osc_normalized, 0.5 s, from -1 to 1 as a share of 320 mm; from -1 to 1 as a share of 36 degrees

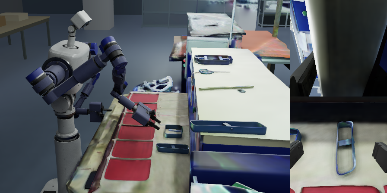R 547 -187 216, 82 -1 -58, -2 -100 -1, 73. L 163 402 24, 100 -2 0, 0 0 -100, 35. Base. Head -3 48. Camera 640 -1868 993, -9 94 -34, 100 10 0

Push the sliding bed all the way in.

[0.000, 0.000, 0.000, 0.000, 0.000, 0.000, -0.81, 0.170, -0.002, 0.000, 0.003, 0.002, -0.001, 1.00, 0.000, 0.000, 0.000, 0.000, 0.000]
